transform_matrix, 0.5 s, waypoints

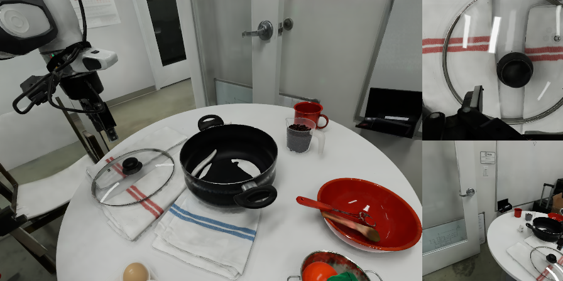R 443 156 163, -1 0 -100, 1 100 0, 87. Camera 335 -374 418, 54 63 -55, 70 -70 -12
matrix: -1.000 0.005 -0.009 0.443 0.005 1.000 -0.005 0.156 0.009 -0.005 -1.000 0.163; gripper: 0.087

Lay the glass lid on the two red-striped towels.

matrix: -1.000 0.001 -0.006 0.446 0.001 1.000 -0.006 0.157 0.006 -0.006 -1.000 0.161; gripper: 0.088
